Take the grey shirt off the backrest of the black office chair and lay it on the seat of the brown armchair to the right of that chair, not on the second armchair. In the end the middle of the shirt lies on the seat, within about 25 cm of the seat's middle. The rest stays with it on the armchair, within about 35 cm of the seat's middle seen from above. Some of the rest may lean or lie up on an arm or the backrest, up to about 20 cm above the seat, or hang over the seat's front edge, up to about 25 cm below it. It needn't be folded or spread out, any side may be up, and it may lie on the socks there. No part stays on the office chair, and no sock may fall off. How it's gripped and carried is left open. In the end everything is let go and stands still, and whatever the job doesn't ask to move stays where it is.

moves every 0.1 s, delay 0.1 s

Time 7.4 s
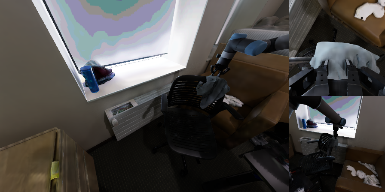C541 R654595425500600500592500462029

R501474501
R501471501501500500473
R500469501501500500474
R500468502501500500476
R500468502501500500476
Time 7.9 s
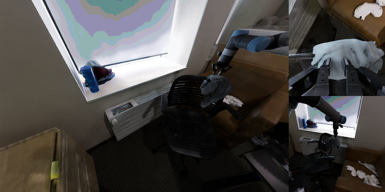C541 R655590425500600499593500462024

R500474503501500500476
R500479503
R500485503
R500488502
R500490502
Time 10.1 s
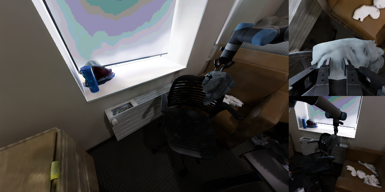C541 R656582425500600500593500462024

R590425487
R615404472
R587426475
R594420464
R581431463
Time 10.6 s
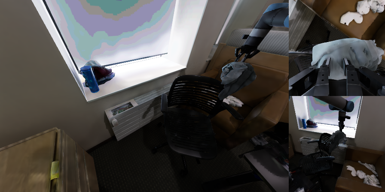C541 R683559421500600499592500462024

R560448470
R539466478
R521481486
R510490492
R504495495
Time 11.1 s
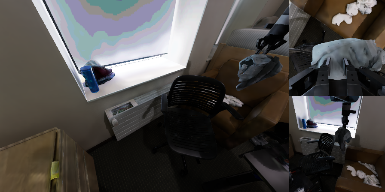C541 R701545414500600500592500462024

R501497496
R500498497
hold
hold
hold
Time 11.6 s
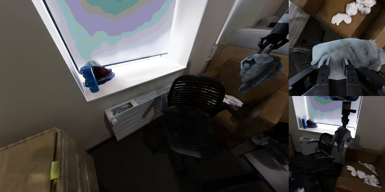C541 R701544413500600500593500462024

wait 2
R501504505
R506514516
R513529534
R522549554
R533572573
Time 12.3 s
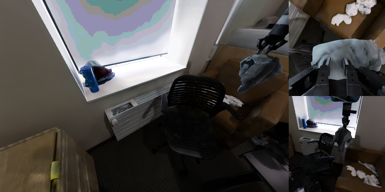C541 R702547416500600499593500462024

R543596588
R537581572
R544600576
R550620578
R542600562
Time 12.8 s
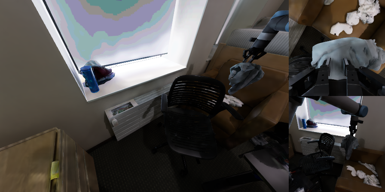C541 R713570438500600499593500462024

R549623564
R537594546
R545618547
R535592534
R543619535
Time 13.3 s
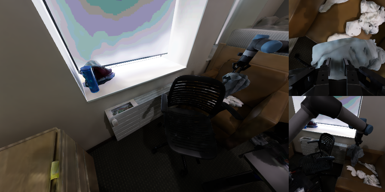C541 R726602455500600499593500462024

R533593525
R540618524
R544638519
R537615514
R538627508
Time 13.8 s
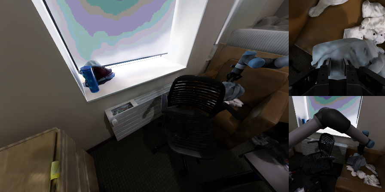C541 R737635463500600499593500462024

R537627501
R528600499
R526598495
R522586492
R518571492
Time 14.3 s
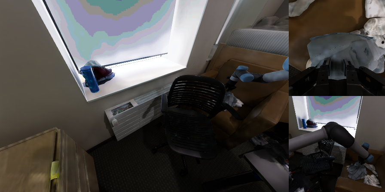C541 R747668464500600500593500462024

R512551493
R508533495
R504519497
R503511498
R502507499
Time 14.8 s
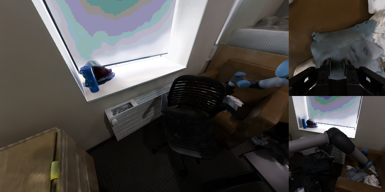C541 R750682462500600500593500462024

R501505499
R501503500
hold
hold
hold
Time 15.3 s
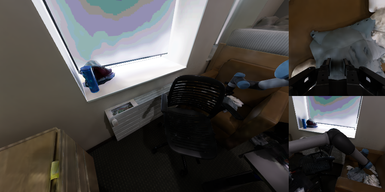C541 R750684462500600500593500462024

hold
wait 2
R499498500500500500540
R499498500500500500540
R500497500500500500540
R500497500500500500540
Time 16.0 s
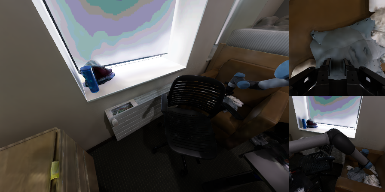C541 R750684462500600499593500462025

R500492500501500500538
R500489501501500500524
R500489501501500500510
R500491501
R500493502
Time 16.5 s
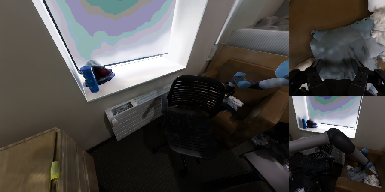C541 R750682462500600499593500462064

R500495502
R500496502
R500496502
R500497501
R500497501
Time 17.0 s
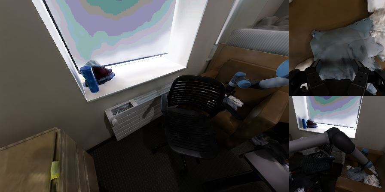C541 R750681462500600500593500462065

hold
hold
hold
R501487499
R501453497
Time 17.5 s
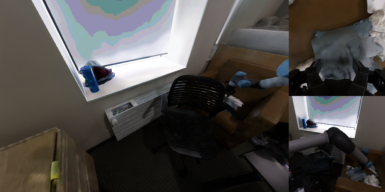C541 R750680462500600500593500462065

R500410491
R499373482
R499390483
R497387476
R496409476
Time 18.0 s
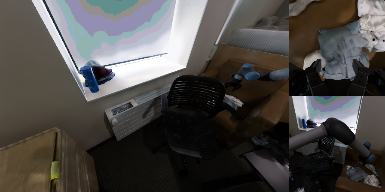C541 R750655460500600500593500462065

R496435480
R497459486
R499478492
R500490495
R500496497
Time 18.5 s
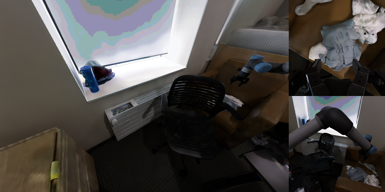C541 R749636455500600500593500462065

R500499498
hold
hold
hold
hold
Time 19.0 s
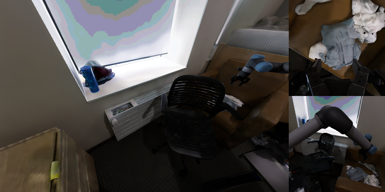C541 R749635454500600500593500462065

hold
hold
hold
hold
hold
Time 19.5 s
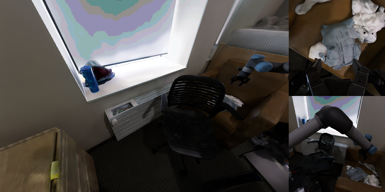C541 R749635454500600500593500462065

hold
hold
hold
hold
hold
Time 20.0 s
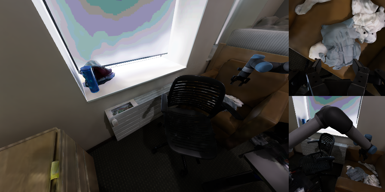C541 R749635454500600500593500462065

done
